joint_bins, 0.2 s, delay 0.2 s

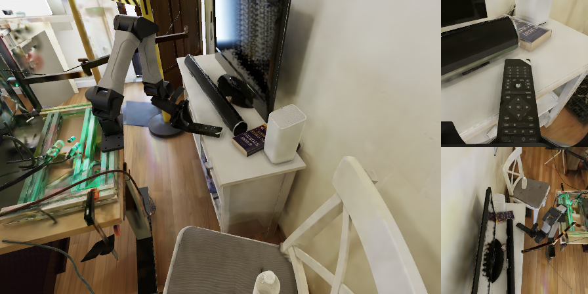R joints 50 139 45 16 62 75, 288 145 315, 75 -48 -46, -54 -84 1, 51. Camera 161 -714 978, 23 70 -68, 95 -31 0

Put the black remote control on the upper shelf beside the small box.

133 120 137 76 121 171 33
